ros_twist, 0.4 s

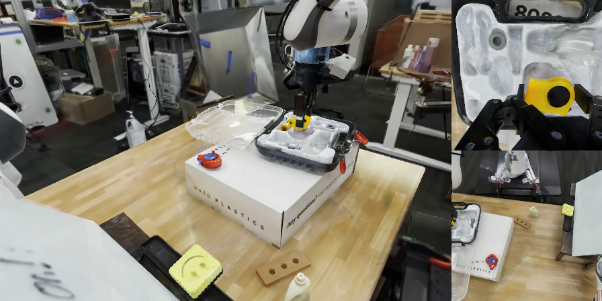R 498 -302 196, 0 -1 -100, -5 100 -1, 66. Camera 276 455 538, 47 -73 -50, -85 -53 -3

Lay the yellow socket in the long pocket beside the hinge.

twist: {linear: {x: 0.000, y: 0.000, z: -0.001}, angular: {x: 0.00, y: 0.00, z: 0.00}}
gripper: {position: 0.025}
